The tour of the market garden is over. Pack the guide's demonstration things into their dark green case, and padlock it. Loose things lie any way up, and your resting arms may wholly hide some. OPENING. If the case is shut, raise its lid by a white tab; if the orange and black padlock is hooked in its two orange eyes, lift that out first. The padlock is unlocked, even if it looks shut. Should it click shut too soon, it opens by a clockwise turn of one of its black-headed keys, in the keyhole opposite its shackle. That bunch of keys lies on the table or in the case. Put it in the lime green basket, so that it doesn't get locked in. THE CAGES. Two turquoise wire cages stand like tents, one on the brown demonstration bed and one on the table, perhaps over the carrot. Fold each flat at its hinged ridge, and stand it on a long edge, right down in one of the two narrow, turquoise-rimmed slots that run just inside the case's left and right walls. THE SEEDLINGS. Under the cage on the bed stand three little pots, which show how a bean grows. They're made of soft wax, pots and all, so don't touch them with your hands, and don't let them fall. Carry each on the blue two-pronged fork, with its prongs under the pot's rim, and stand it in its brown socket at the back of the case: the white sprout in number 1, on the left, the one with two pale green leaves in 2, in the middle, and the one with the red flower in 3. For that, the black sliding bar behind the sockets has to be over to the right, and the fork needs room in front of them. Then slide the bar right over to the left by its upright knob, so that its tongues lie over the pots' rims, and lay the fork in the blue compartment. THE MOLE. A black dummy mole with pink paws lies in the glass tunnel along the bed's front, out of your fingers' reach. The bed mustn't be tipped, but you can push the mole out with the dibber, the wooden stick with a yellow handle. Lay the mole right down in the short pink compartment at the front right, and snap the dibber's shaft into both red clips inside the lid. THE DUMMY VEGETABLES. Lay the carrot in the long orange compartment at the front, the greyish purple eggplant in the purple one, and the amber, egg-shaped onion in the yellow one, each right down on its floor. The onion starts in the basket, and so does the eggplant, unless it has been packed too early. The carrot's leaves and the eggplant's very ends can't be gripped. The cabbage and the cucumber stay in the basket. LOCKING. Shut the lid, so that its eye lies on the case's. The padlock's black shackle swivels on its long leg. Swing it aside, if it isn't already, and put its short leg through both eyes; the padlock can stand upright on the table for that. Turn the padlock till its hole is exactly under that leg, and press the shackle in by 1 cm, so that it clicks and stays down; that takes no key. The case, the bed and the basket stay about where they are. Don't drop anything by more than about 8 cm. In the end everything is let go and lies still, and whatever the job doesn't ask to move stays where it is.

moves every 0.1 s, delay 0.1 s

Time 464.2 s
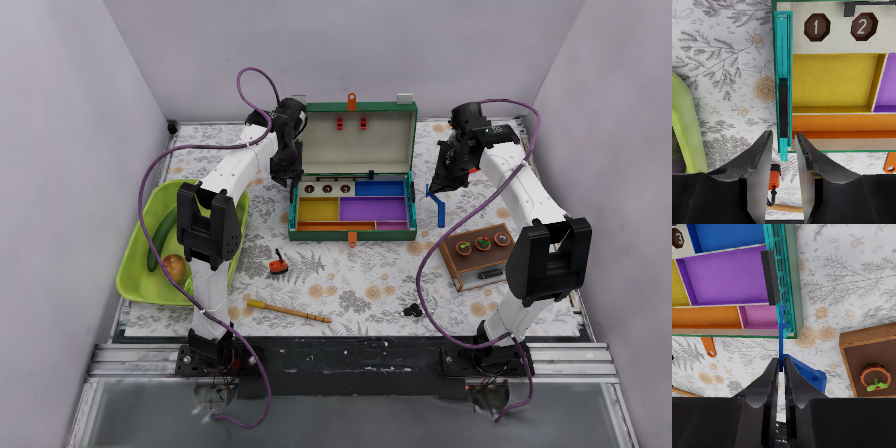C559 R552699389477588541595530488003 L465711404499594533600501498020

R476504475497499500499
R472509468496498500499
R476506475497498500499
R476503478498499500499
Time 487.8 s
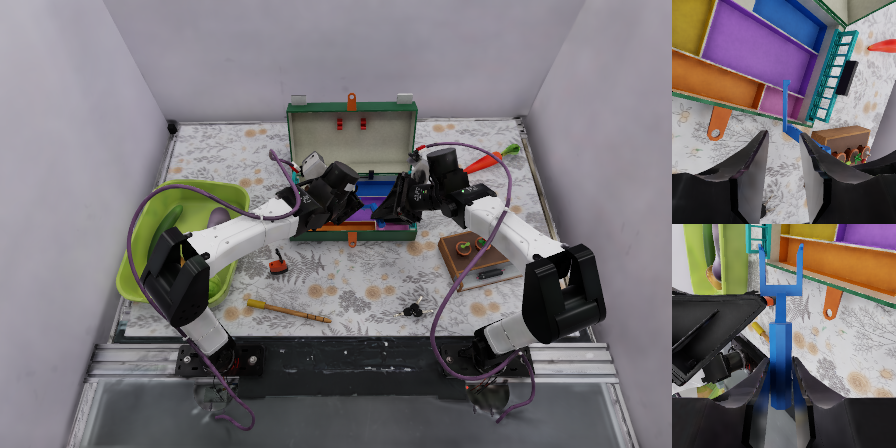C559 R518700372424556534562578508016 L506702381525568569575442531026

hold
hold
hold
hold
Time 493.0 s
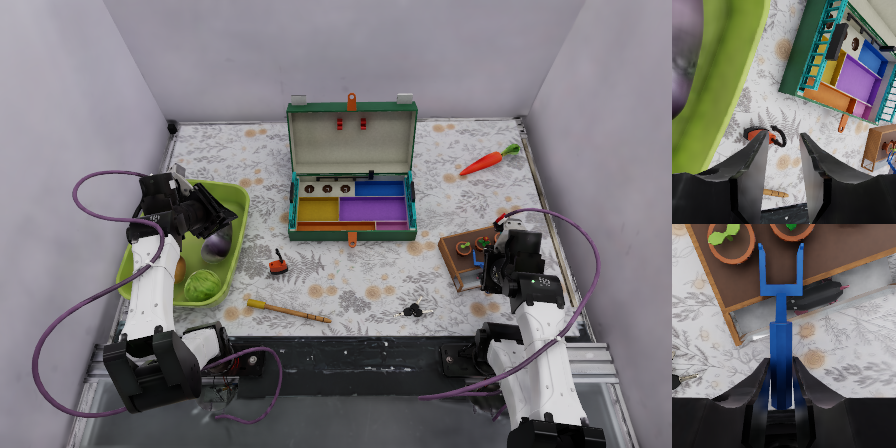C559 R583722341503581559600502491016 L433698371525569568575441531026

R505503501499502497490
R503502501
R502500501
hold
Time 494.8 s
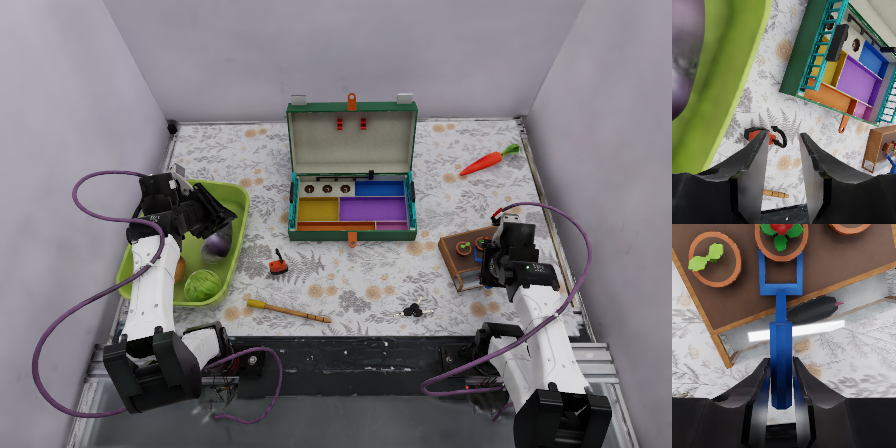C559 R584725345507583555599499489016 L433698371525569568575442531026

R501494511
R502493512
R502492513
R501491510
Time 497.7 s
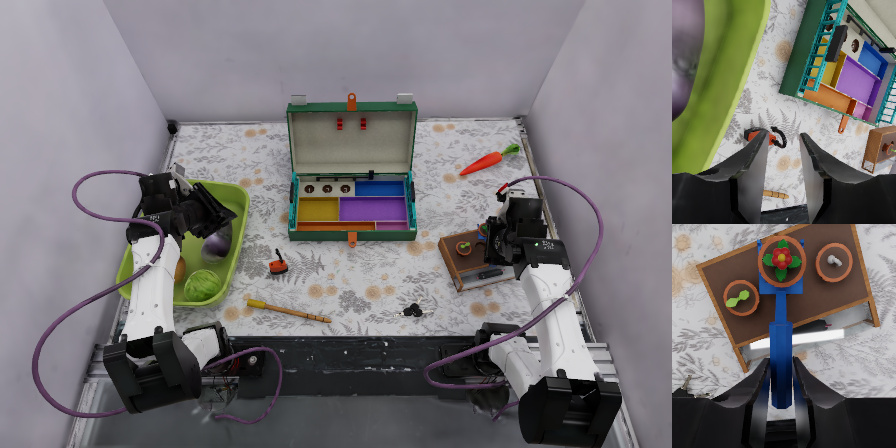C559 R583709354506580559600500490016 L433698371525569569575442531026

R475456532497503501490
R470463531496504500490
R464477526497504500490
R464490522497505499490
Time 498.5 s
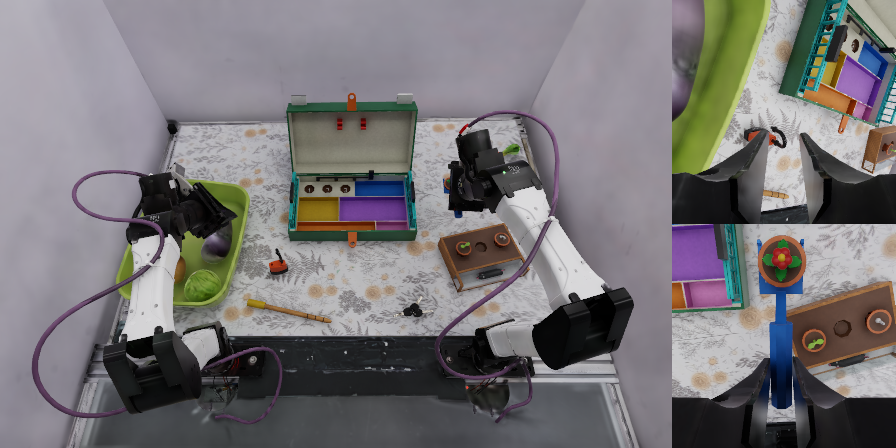C559 R563691373502582557600502493016 L433698371525569569575442531026

R466501521500505498490
R474503516500504498490
R476503517500505498490
R476502517501505498490
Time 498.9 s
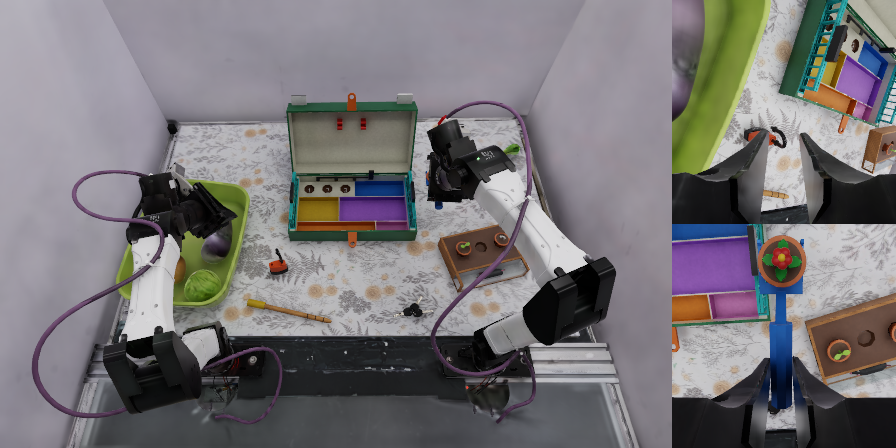C559 R553691379502583556600502493016 L433698371525569569575442531026

R468499523502504499490
R473502517501503499490
R474507515500504498490
R474509515500504498490
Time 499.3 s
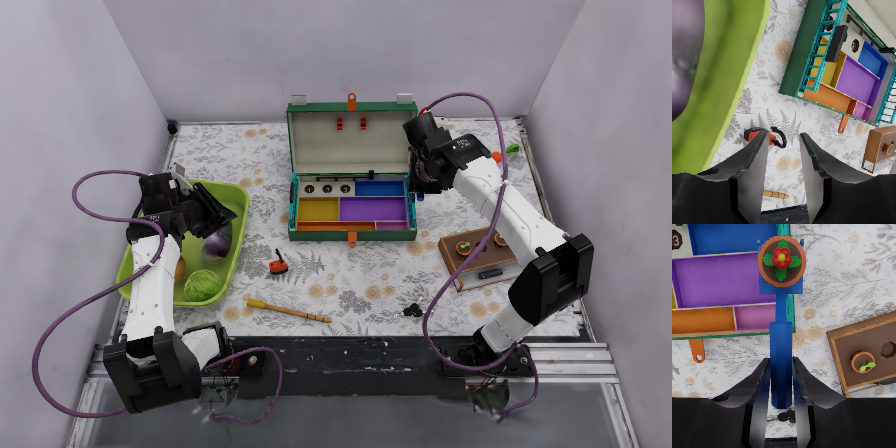C559 R543691384502582557600502493016 L433698371525569569575442531026

R466509518501504498490
R474510514501503498490
R475515512500504497490
R475518511501504497490
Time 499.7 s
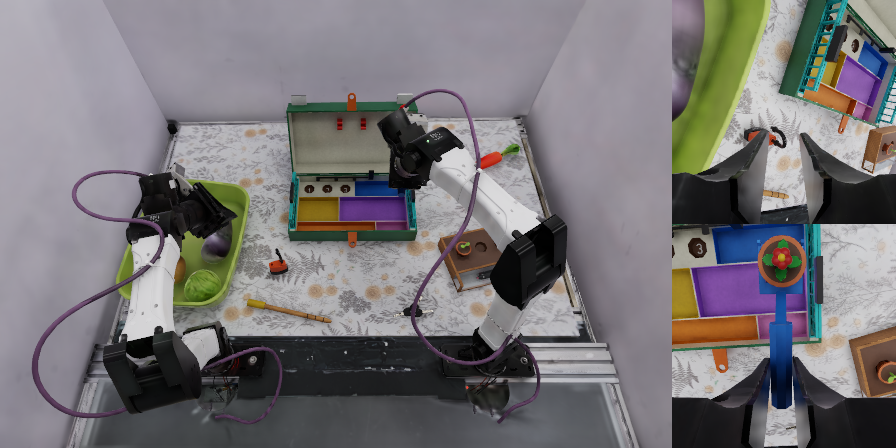C559 R533693389502583556600502493016 L433698371525569569575442531026

R467520514502504498490
R475518510501503498490
R474520511502503498490
R473519513503504499490
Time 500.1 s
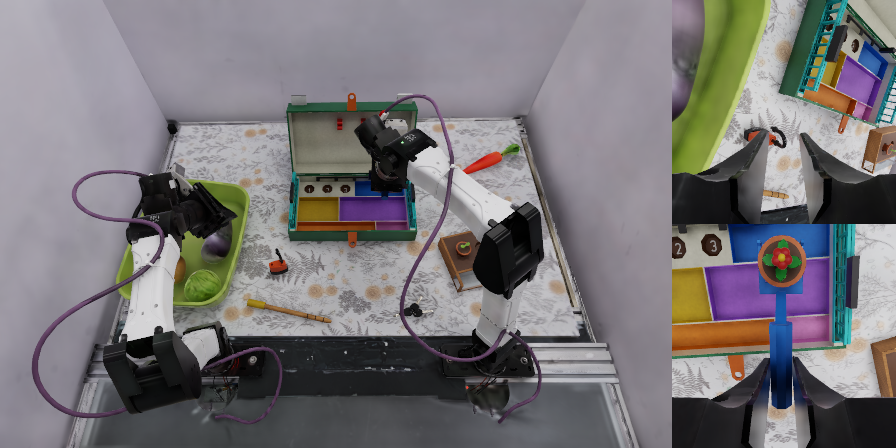C559 R524698391503584554600501493016 L433698372525569569575442531026

R466521515504504499490
R472519511504503499490
R472521511503503499490
R473521512504503499490
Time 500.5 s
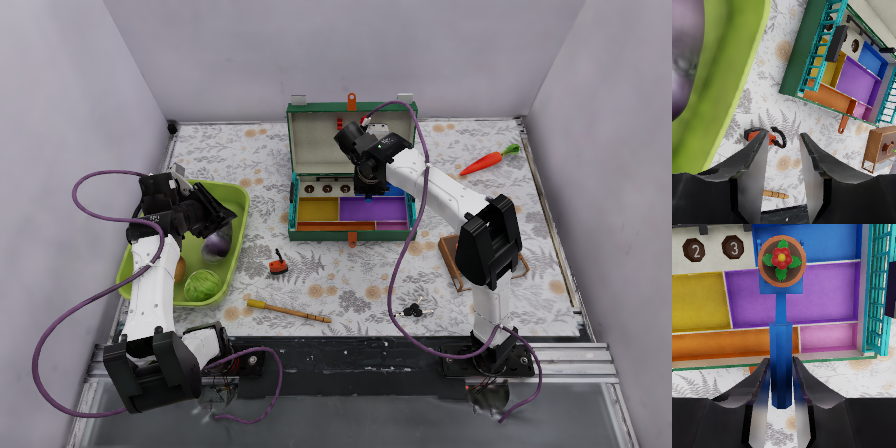C559 R515705393504584554600500493016 L433698372525569569575442531026

R467522515504504499490
R473520512504503499490
R479517508503503499490
R487512507503503499490
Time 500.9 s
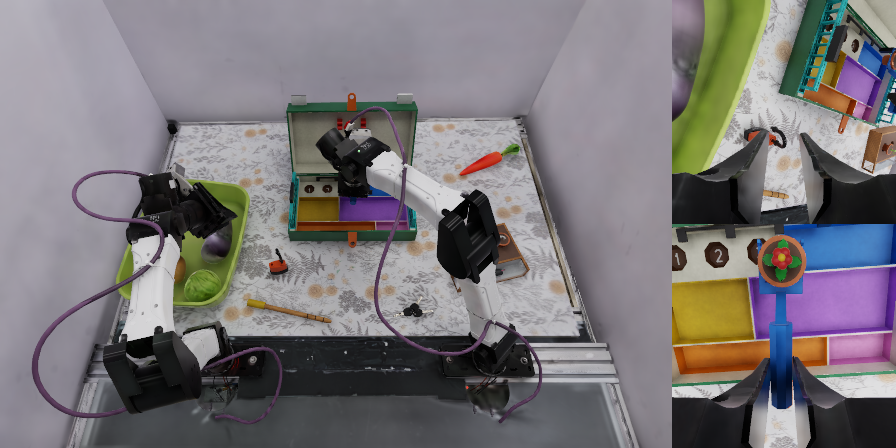C559 R505711395503584554600501493016 L433698372525569569575442531026

R487512510504503499490
R486516511504503499490
R487520509503502498490
R491520509502502498490
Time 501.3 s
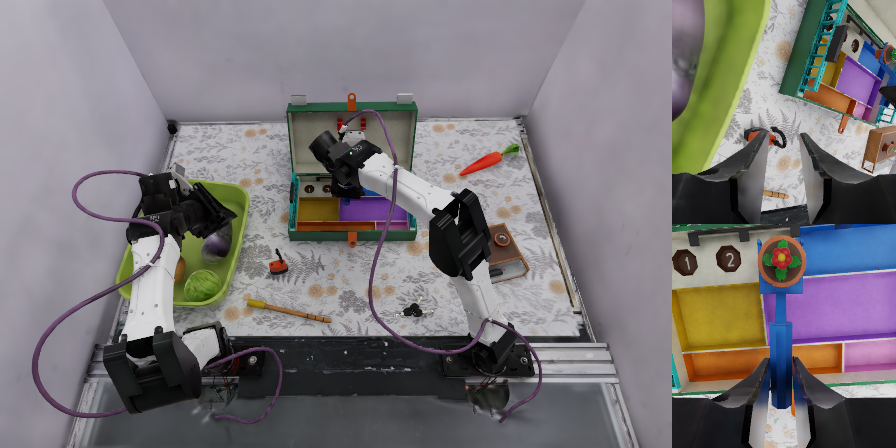C559 R502714397503584555600502492016 L433698372525569569575442531026

R495516509503502498490
R497512510504503499490
R498511509504503499490
R500513509503503498490
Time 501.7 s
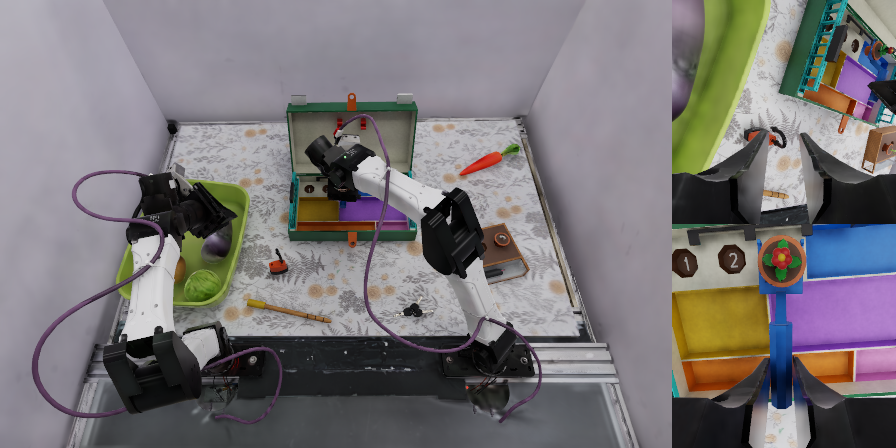C559 R500718398503584555600502492016 L433698372525569569575442531026

R501517508502502497490
R502519507502502497490
R503515507502502497490
R504512505502502497490
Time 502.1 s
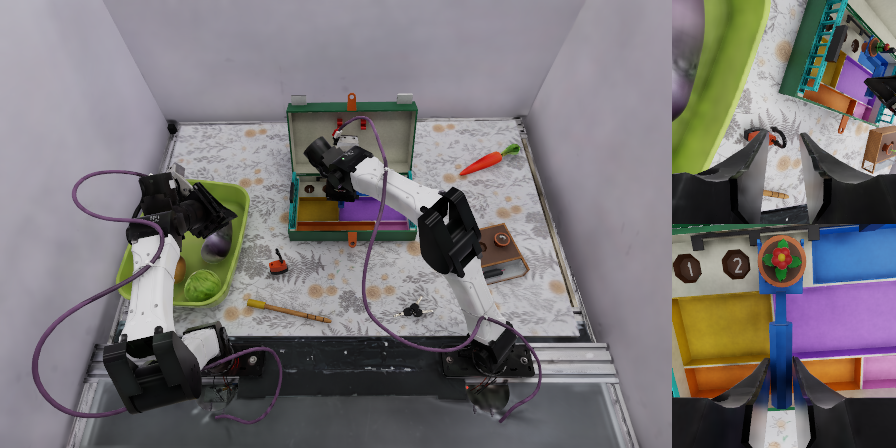C559 R498720400502583556600503492016 L433698372525569569575442531027

R505512503501502496490
R506512502501502496490
R506512502501502496490
R506512502501502496490
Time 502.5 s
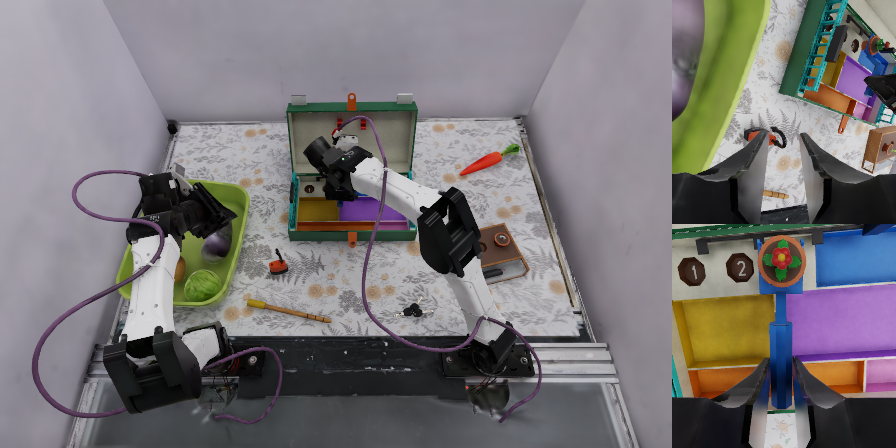C559 R498720400502583556600503492016 L433698372525569569575442531027

R506512502501502496490
R505511500500502497490
R504507500
hold
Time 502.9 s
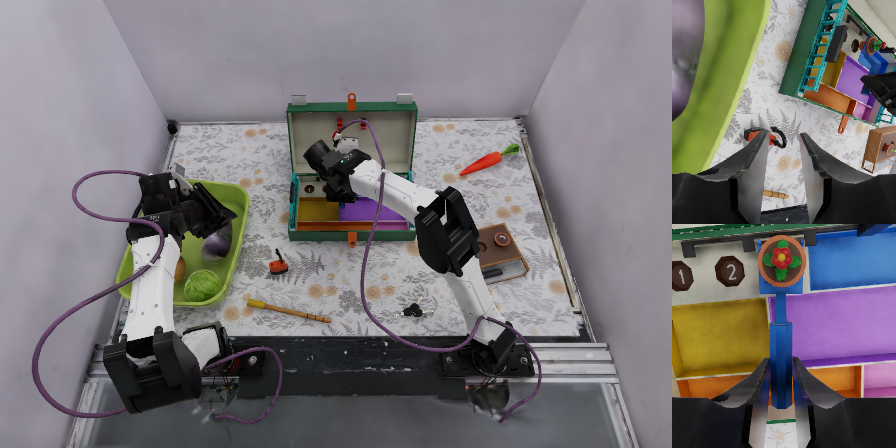C559 R499723401505582557600500491016 L433698372525569569575442531027

R500498501
R499497500
R499497499
R500498499
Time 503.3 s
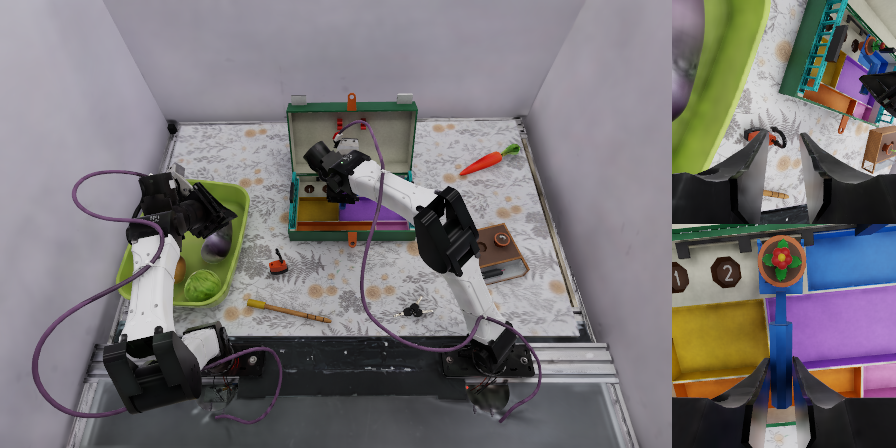C559 R500723401506582557599500490016 L433698372525569569575442531027

R500498499
R500498500
R500497500
R500497500
R500497499
R499499500499499500490
R498500500498499501490
R498501500
R497501500497498501490
R496505499497498501490
R496508499497498501490
R496510500498498501490
R496513500498498501490
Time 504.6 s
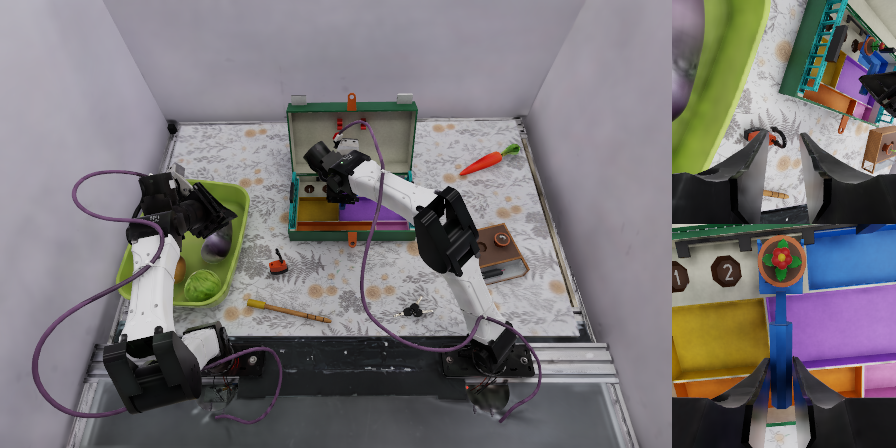C559 R500724401506582557599500490016 L433698372525569569575442531027

R496516500498498501490
R497519499497498500490
R497517499497498500490
R497514499497498500490
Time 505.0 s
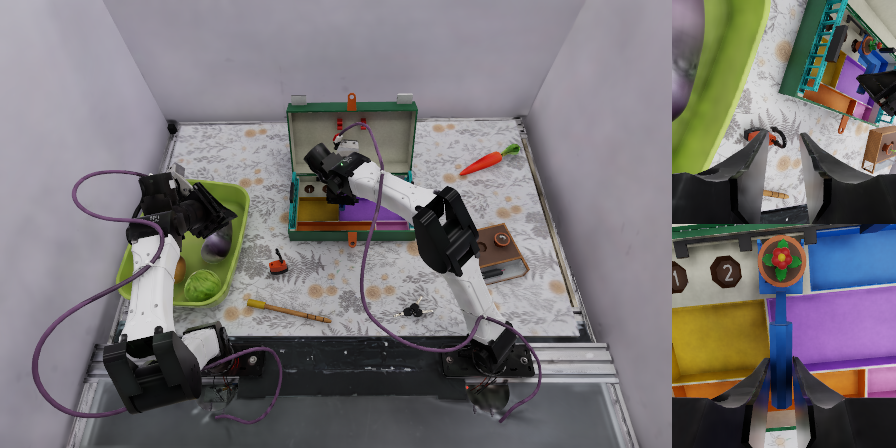C559 R499725401505582557599501490016 L433698372525569569575442531027

R497512499497498500490
R498511498497498500490
R498511498497498500490
R498511498497498500490
R498511498497498500490
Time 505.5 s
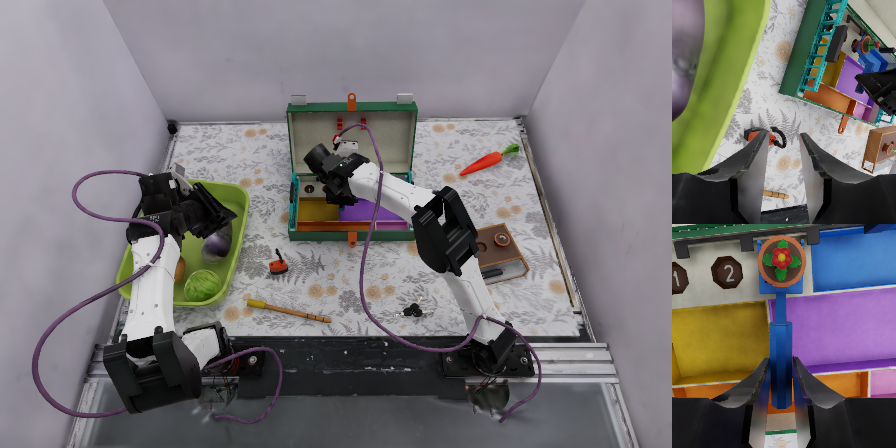C559 R499726401505582557599501490016 L433698372525569569575442531027

R499508499
R500504500
hold
R501498501
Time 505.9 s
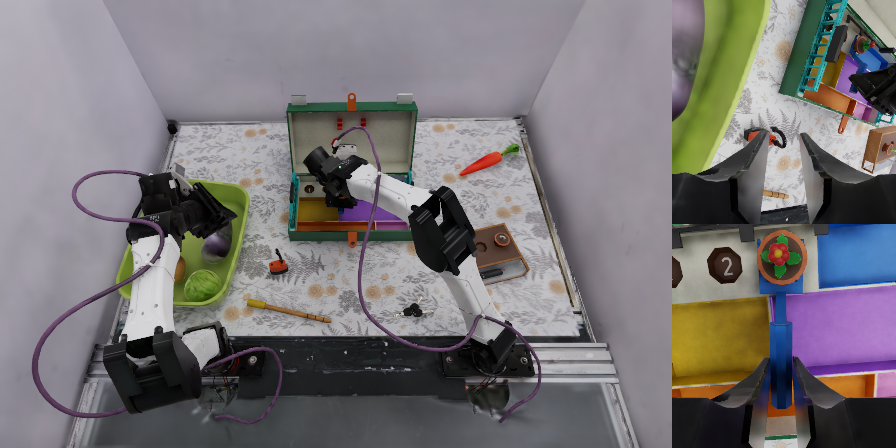C559 R498729401504584555600501491016 L433698372525569569575442531027

R501498501
R501498501
R501498501
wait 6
R500499492
R499499483
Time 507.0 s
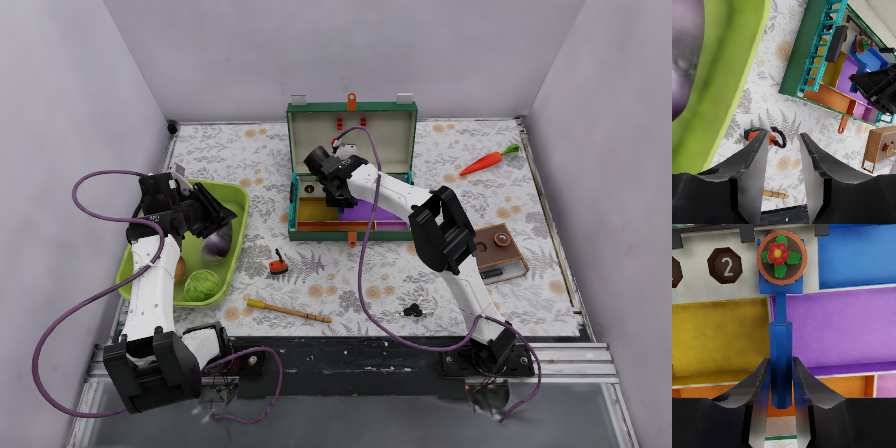C559 R498729401504584555600501492016 L433698372525569569575442531027

R498499475
R496492470
R497491472
R496490478
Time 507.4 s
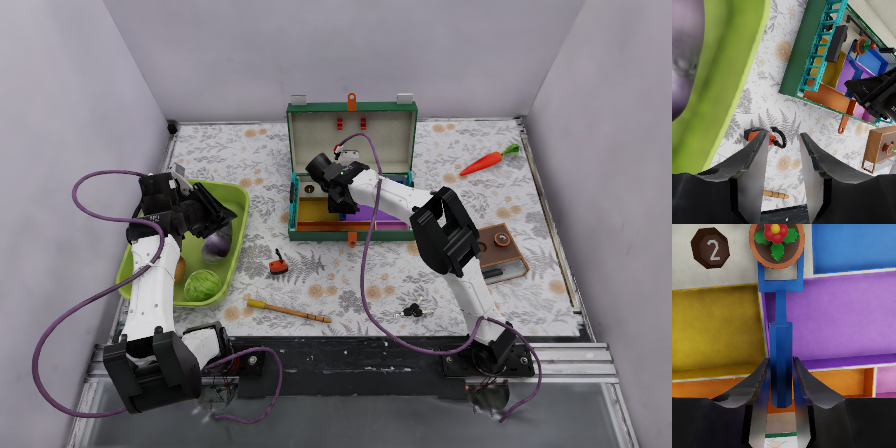C559 R500731396505584554600500491016 L433698372525569569575442531027

R496481481
R497473479
R505467470
R511461462
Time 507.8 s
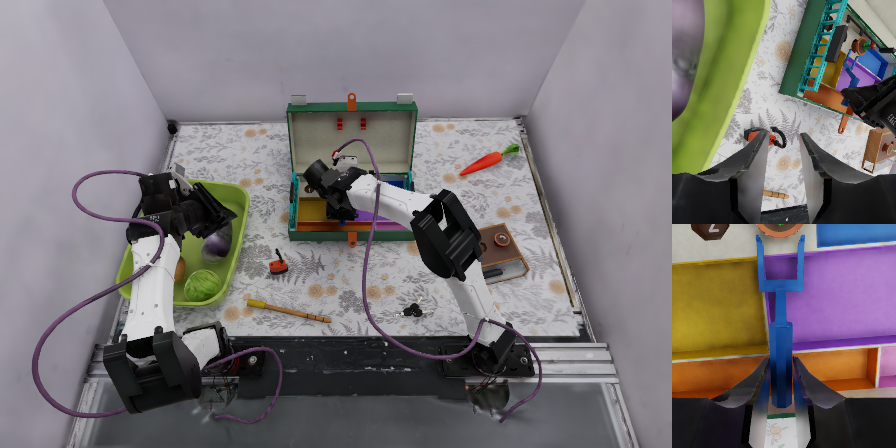C559 R499731392505585553600500492016 L433698372525569569575442531027

R518459459
R522463459503502501490
R524471460503502500490
R527479458502502499490
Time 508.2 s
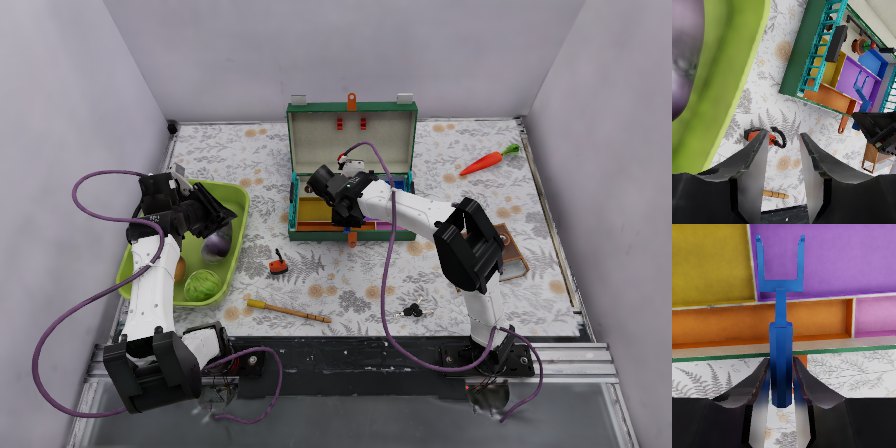C559 R503722381503585553600501493016 L433698372525569569575442531027

R520485468502502499490
R521486469502502499490
R523485468503502500490
R529485462503502499490
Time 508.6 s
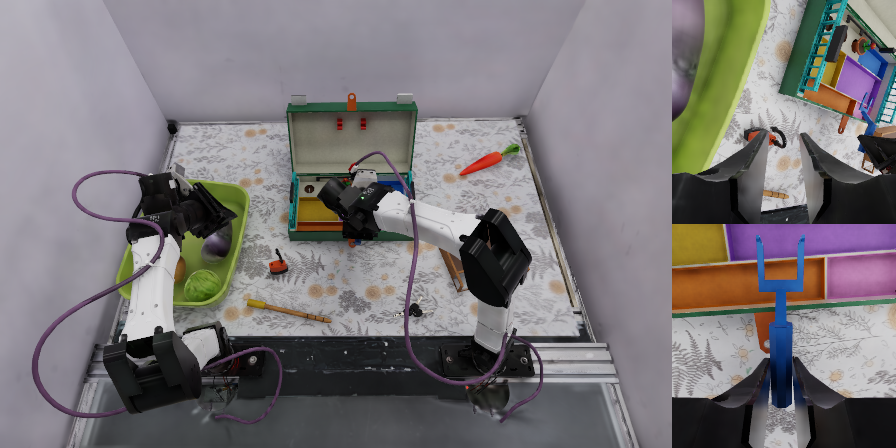C559 R509719371503585553600501493016 L433698372525569569575442531027

R522484471503502500490
R523484473503502500490
R528488474503502499490
R537493467502501498490
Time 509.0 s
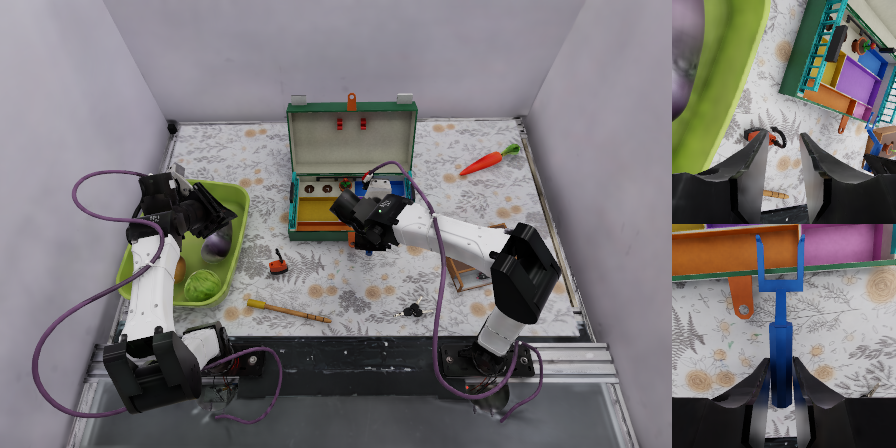C559 R515716363502584553600502493016 L433698372525568569575442531027

R529492473
R530490476503500499490
R532493478
R541498473501499497490
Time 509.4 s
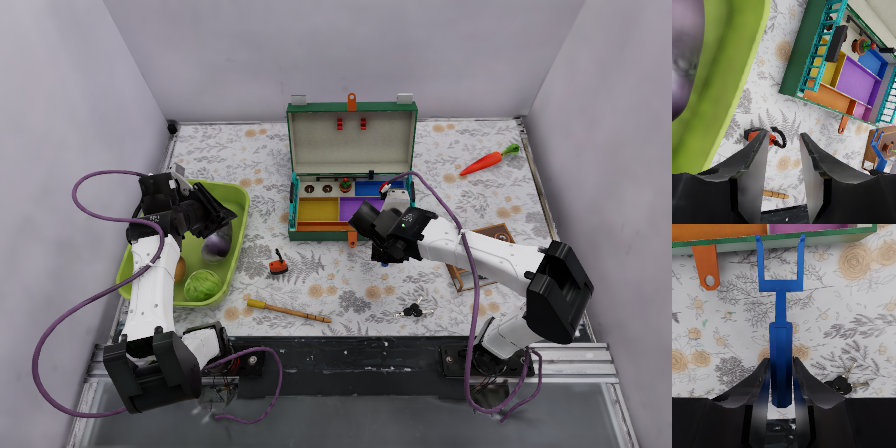C559 R523714355501584554600503493016 L433698372525568569575442531027

R532496479501499497490
R532495479501498497490
R534497478501498497490
R543501473500498495490
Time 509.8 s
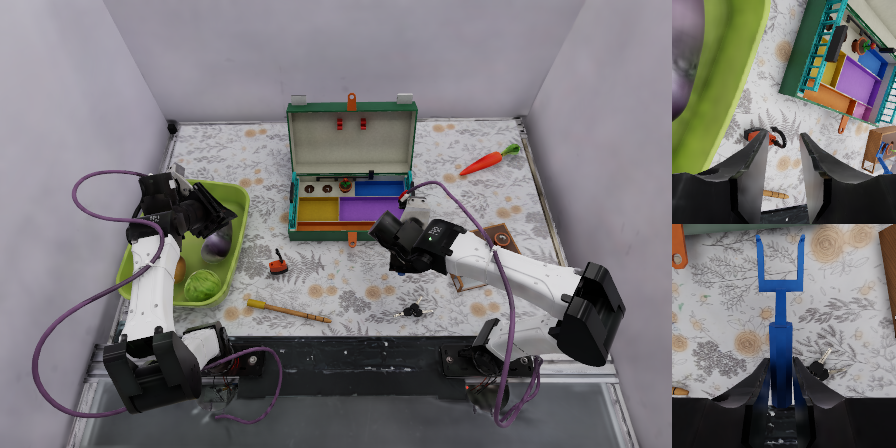C559 R533713348500584555600504494016 L433698372525568569575442531027

R536499477500498496490
R536498479500498496490
R538501478499497495490
R545505474498497494490
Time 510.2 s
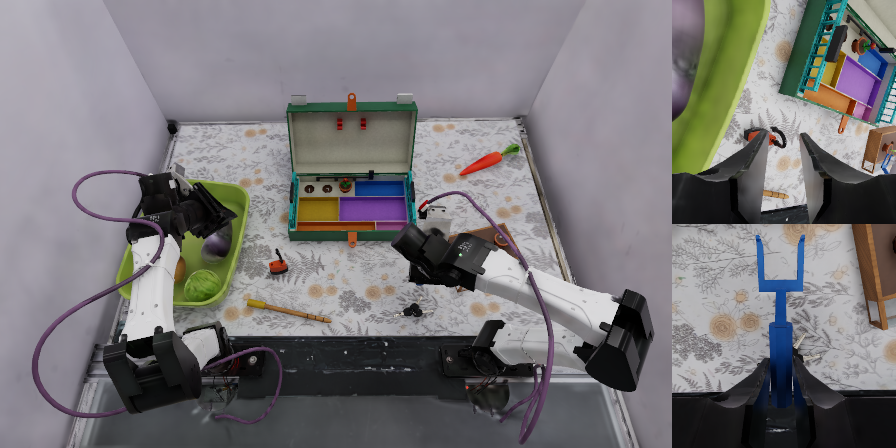C559 R542711341498583556600505496016 L433698372525568569575442531027

R537503479498497495490
R539505483498497495490
R541510487497495494490
R549514487496495494490
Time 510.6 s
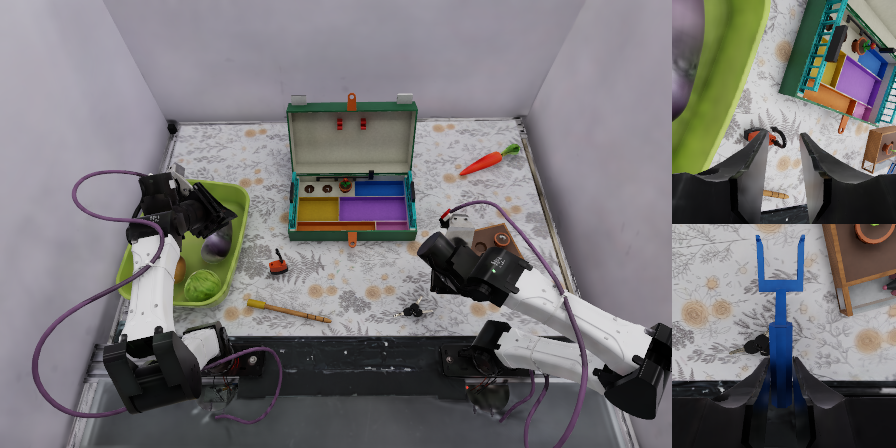C559 R553711336498582558600505497016 L433698372525568569575442531027

R537510488496494495490
R533509492496491495490
R530512496496488495490
R532515498495489496490
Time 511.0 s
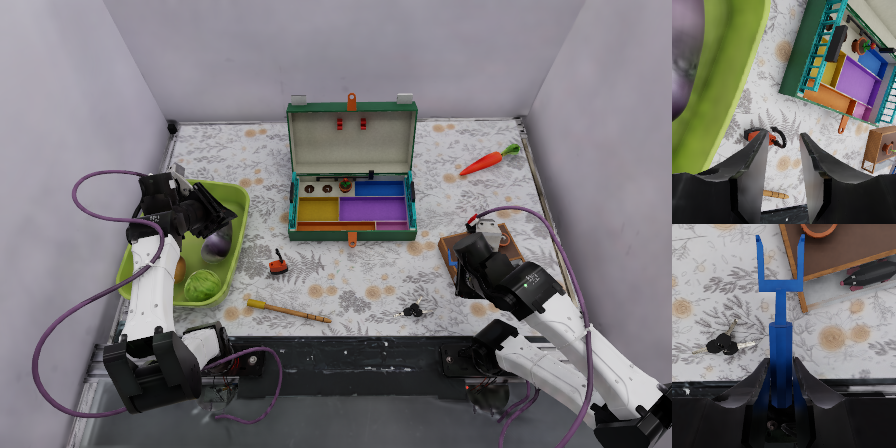C559 R566713335500582558600503496016 L433698372525568569575442531027

R520510500498488498490
R503503501499485500490
R498506505500485500490
R502510506500489501490
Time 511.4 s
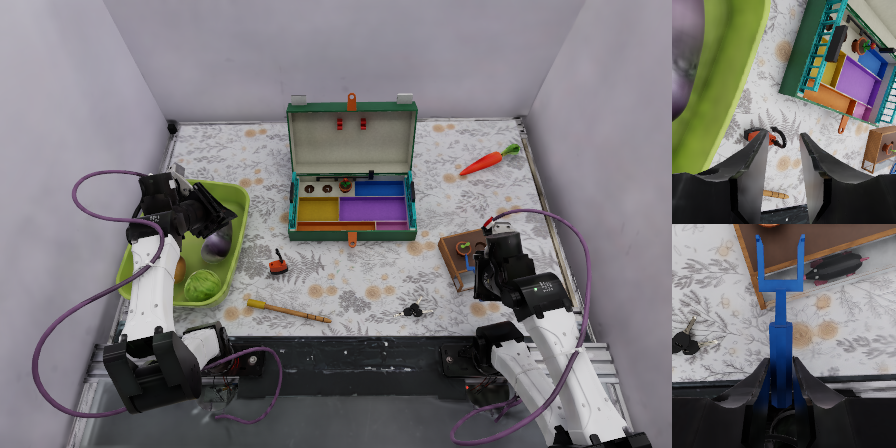C559 R575716334501584555600500498016 L433698372525568569575442531027

R505510507500493501490
R501510508501493501490
R496508509502492501490
R494510509502494501490
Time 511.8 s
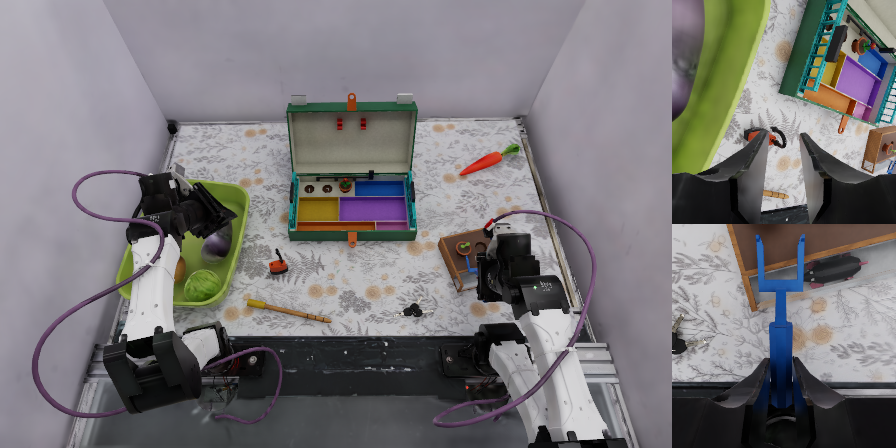C559 R578719335500584554600499502016 L433698372525568569575442531027

R495509508501496501490
R496508509502497501490
R496508509502497501490
R496509508501498501490
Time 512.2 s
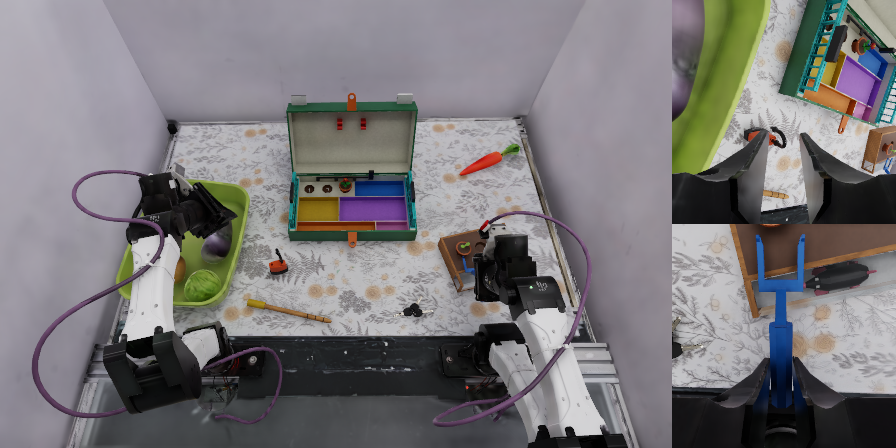C559 R578722336498584554600499505016 L433698372525568569575442531027

R496506507
R496503506
R496501505
R496501504
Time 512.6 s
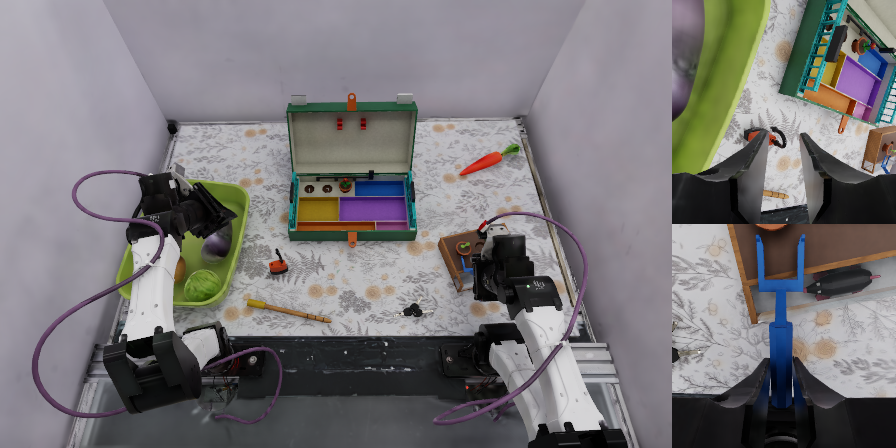C559 R577724337498584554600499505016 L433698372525568569575442531027

R496501503
R497501503
R497501502
R497501501
